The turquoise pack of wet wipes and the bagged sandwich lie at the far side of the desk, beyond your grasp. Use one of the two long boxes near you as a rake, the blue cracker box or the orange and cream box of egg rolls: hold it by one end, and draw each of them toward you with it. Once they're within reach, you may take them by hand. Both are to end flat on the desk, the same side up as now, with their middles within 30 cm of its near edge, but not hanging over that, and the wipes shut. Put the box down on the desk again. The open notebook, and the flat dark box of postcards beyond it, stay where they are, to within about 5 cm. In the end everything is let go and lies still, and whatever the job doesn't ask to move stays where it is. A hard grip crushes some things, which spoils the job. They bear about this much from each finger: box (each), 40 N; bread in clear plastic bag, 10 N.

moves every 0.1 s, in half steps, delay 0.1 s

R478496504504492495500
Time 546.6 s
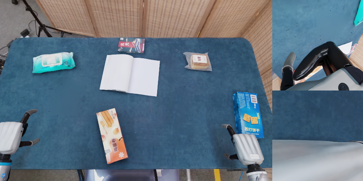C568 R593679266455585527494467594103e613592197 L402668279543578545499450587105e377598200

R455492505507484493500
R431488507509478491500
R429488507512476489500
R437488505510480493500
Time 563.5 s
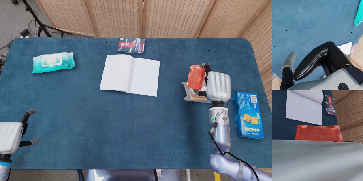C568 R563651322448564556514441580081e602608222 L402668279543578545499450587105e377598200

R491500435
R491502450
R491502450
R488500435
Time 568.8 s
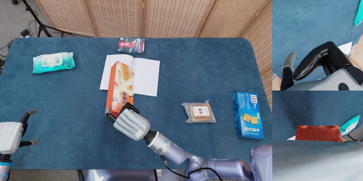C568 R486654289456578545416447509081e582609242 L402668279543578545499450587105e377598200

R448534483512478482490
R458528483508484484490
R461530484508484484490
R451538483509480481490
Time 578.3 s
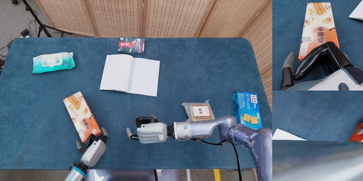C568 R505672283474587542414499449096e575589250 L450694274461564566586501551105e394627210

L501500502502500499460
L501498502502500499460
L501498502502500499460
L500498500500500500460
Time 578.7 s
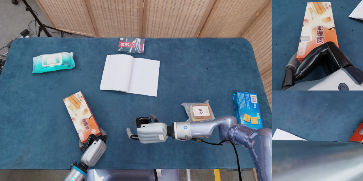C568 R505672283474587542414499449096e575589250 L450694274461564566586500550080e395627210

L500498500500500500460
L498498501500500500460
hold
hold
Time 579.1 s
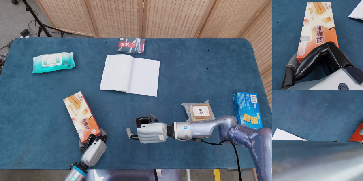C568 R505672283474587542414499449097e575589250 L450694274461564566586500550080e394627210

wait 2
L494482519503496493490
L487464537503492488490
L476444559506488481490
L471432573507488475490
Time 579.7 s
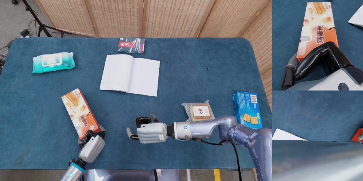C568 R505672283474587542414499449097e575589250 L449690279463567565584494554080e393625212

L465428579510486476490
L465430579508486477490
L464434580506486474490
L462436581506488474490
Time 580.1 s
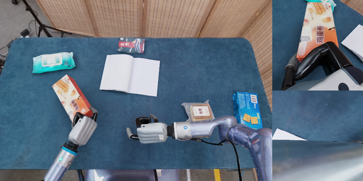C568 R505672283474587542414499449097e575589250 L442676294471571564575476561080e390618217

L461440582504488475490
L459442584504486475490
L459442584506486474490
L459444584503486473490
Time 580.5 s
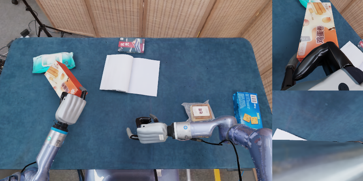C568 R505672283474587542414499449097e575589250 L435664311480574564562460567080e389612222

L462452574503488476490
L467458563503490480490
L471466555502490482490
L471464555500490480490
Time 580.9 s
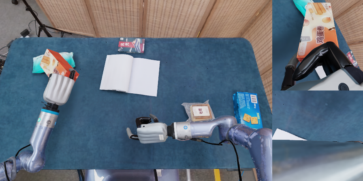C568 R505672283474587542414499449097e575589250 L428655325488576563548449571080e390608226

L468466558502490479490
L466466556503490480490
L468468555500490480490
L468468558499490478490
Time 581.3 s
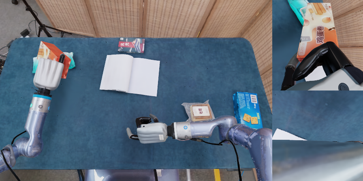C568 R505672283474587542414499449097e575589250 L421649337496577563535442573080e391606229

L466470556500490480490
L466472556500490480490
L468474558498488477490
L472478550498490480490
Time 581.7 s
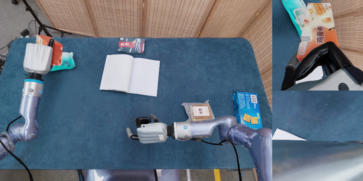C568 R505672283474587542414499449097e575589250 L414643348504578563519438576080e394604234

L471482548496490478490
L468486548495488476490
L474488539496490481490
L480494531496492483490
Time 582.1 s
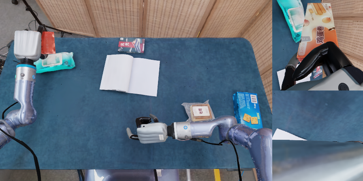C568 R505671283474587542414499449097e575589250 L408639358512578561503438578080e398602238

L480498527496492483490
L482498523495492486490
L487498519496494488490
L492498516497496490490
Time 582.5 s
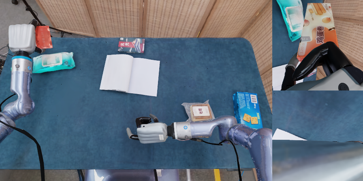C568 R505671283474587542414499449097e575589250 L404639363517578560492441580080e401602241

L493500507498498494490
L493500507498498494490
L490500510498496494490
L491500511498494494490
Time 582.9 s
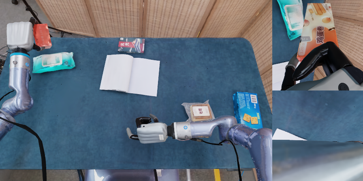C568 R505671283474587542414499449097e575589250 L402639365520578559488442581080e403602242

L493502510497496492490
L496502508498498494490
L495500503
hold
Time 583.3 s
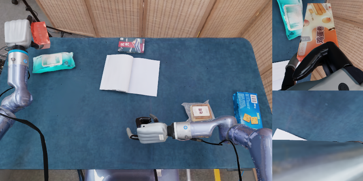C568 R505671283474587542414499449097e575589250 L400639367521578558484444581080e405602244

hold
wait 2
L504516502501500494490
L508532501500502490490
L507546500
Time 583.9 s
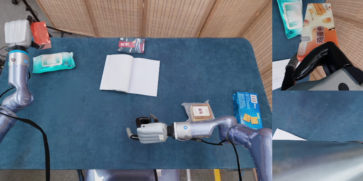C568 R505671283474587542414499449097e575589250 L401640367524577559481444581080e406603244

L502548499
L502538499
L503528500
L504510492
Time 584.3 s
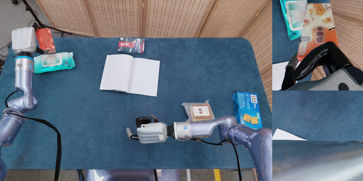C568 R505671283474587542414499449097e575589250 L401649367526577558481445581080e411608245

L508504480
L491488477493502487490
L473482475483504480490
L468484469480502480490
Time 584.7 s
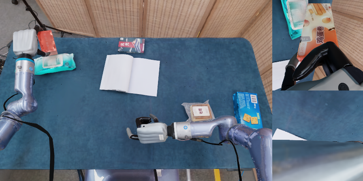C568 R505671283474587542414499449097e575589250 L402648364529578555482448584080e405605242

L473488463480502480490
L487494448484502482490
L495498437488502487490
L504502430491500491490
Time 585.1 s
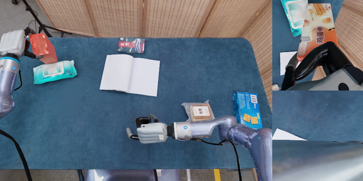C568 R505671283474587542414499449097e575589250 L399645356540580545478461589080e394595236

L509504427
L506504447
L506506447
L511504436
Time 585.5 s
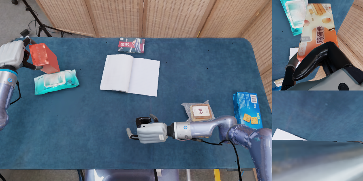C568 R505671283474587542414499449097e575589250 L402645344542580543477463590080e387589229

L509506447
L506506447
L509504434
L508508445
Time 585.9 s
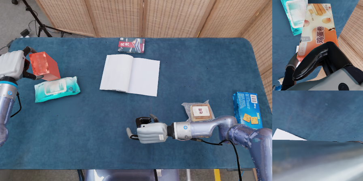C568 R505671283474587542414499449097e575589250 L405645332542580543477463590080e383586223

L508508445
L512504435
L510506446
L509506447
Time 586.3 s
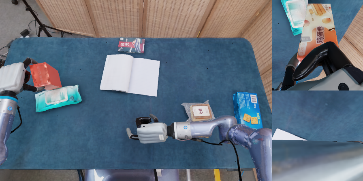C568 R505671283474587542414499449097e575589250 L408645321542580543477463590080e380584217

L512504435
L510508446
L510508449
L511504443
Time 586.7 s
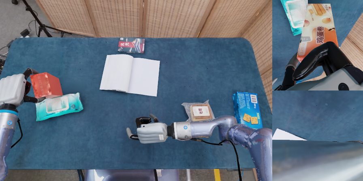C568 R505671283474587542414499449097e575589250 L411645310542580543477463590080e379584213

L507506458
L502506472
L505506472
L501502487
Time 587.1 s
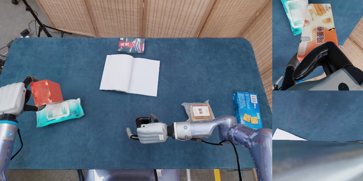C568 R505671283474587542414499449097e575589250 L413645303542580544477463590080e378584209

L495496506
L493472517
L492448523
L496460515
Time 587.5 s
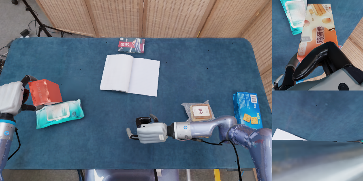C568 R505671283474587542414499449097e575589250 L412641304542580543476464590080e378580209

L501488504
L502504496
L502502499
hold
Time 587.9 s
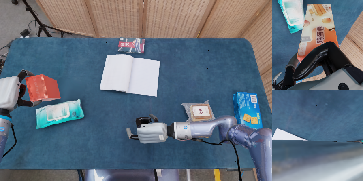C568 R505671283474587542414499449097e575589250 L412638306542580543477464590080e378576210

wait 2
L504504509501504509490
L508508521503508518490
L513512532504510527490
L515516538504512534490
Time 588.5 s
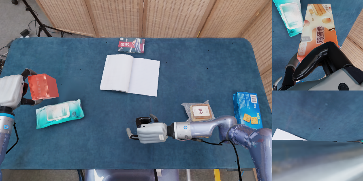C568 R505671283474587542414499449097e575589250 L412640308535583542484461591080e379578213

L515522541503512535490
L511528539501510536490
L506534535501510536490
L504536534500510534490
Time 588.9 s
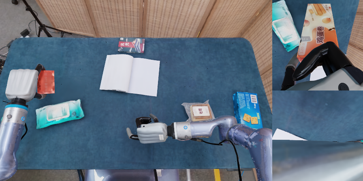C568 R505671283474587542414499449097e575589250 L414645316515590541502458591080e383583222

L502538533498508536490
L503540532497508537490
L503544532497510537490
L500546532497508537490
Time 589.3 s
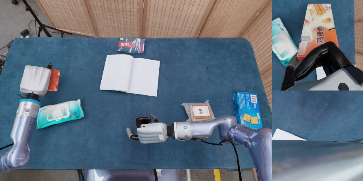C568 R505671283474587542414499449097e575589250 L413653323492592539518463591080e388588230

L499548530497508537490
L501550529497508534490
L500552527497508537490
L500554527495508538490
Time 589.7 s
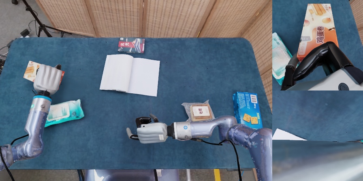C568 R505671283474587542414499449097e575589250 L411663329469587538532472590080e395595237

L501560526494510536490
L501562526494510536490
L502568520491508536490
L506568518490508531490
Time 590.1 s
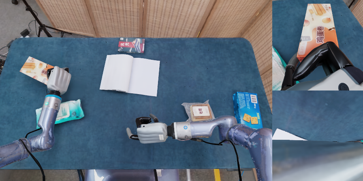C568 R505671283474587542414499449097e575589250 L410675335448577537543486589080e403604242

L505550511492506520490
L504540509496504518490
L501536512496504518490
L505540507493504515490
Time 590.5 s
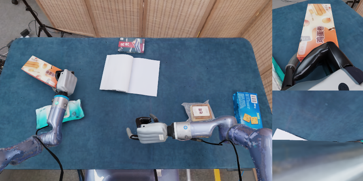C568 R505671283474587542414499449097e575589250 L410686337438570535547498588080e411611243

L504522502497504510490
L503516500
L500518503
L500520500
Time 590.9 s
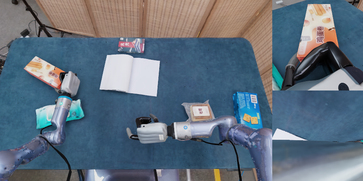C568 R505671283474587542414499449097e575589250 L410690338435567536549502587080e415616243

L500520497
L501520494
L501516494
L501518494
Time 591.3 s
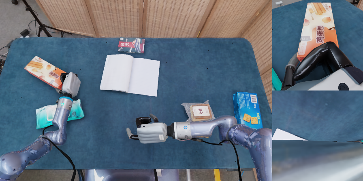C568 R505671283474587542414499449097e575589250 L410693339434566536549501587080e418619242

L499522496
L499520496
L501512494
L500510493
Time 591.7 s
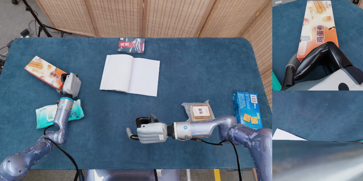C568 R505671283474587542414499449097e575589250 L410694339434566536549501587080e419621241

L500510493
L501510494
L501510494
L501510494
L501510494
L501510494
L501510494497500500528
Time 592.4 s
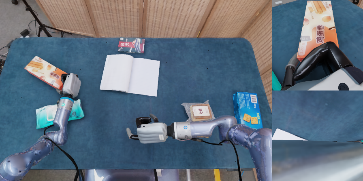C568 R505671283474587542414499449097e575589250 L410694339434566536549501587080e419621241

L501510494497500500528
L501510494497500500519
L497498500500500500505
L497496502
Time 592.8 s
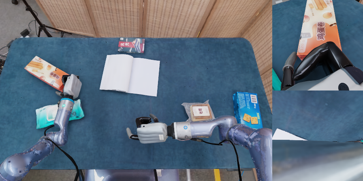C568 R505671283474587542414499449097e575589250 L411696338435567535550503587096e419622241

L497496502
hold
L504488499
L508478497
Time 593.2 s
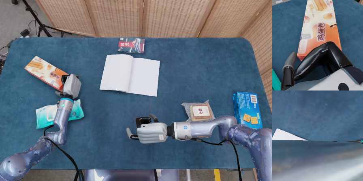C568 R505671283474587542414499449097e575589250 L411696338434567535550503587096e419621241

L508462497
L510450497
L515436497
L515426494
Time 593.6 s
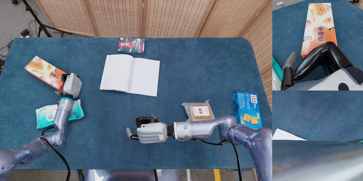C568 R505671283474587542414499449097e575589250 L413689336434566535550504587096e414613243

L514430495
L510440497
L507466500
L502486503
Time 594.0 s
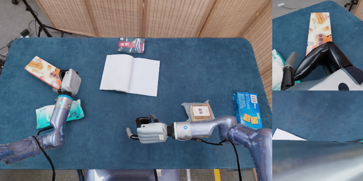C568 R505671283474587542414499449097e575589250 L416677334434567535549503587096e409603246

hold
hold
hold
hold
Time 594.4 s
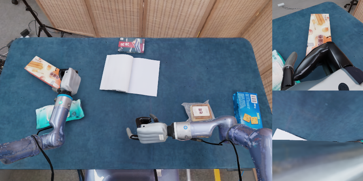C568 R505671283474587542414499449097e575589250 L416676335434567535549503587096e409602246

hold
hold
hold
hold
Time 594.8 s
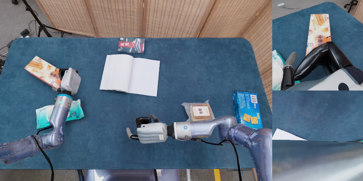C568 R505671283474587542414499449098e575589250 L416676335434567535549502587096e409602246

hold
hold
hold
hold
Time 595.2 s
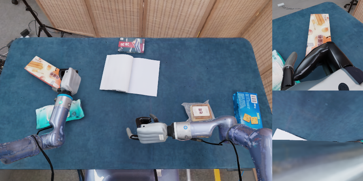C568 R505671283474587542414499449098e575589250 L416676335434567535549502587097e409602246

done
